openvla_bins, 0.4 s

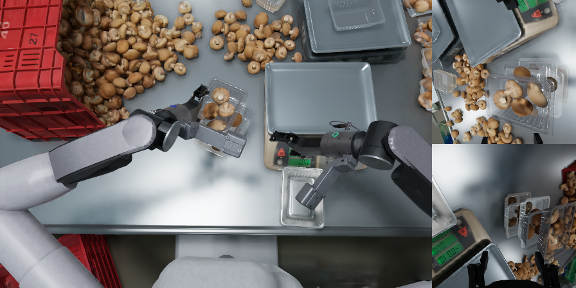R 175 4 800, -49 -1 87, -76 -49 -43, 70. L -39 -95 794, 27 -27 92, -34 87 36, 69. Camera 1037, -3 -27 -96

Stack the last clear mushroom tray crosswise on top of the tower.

done
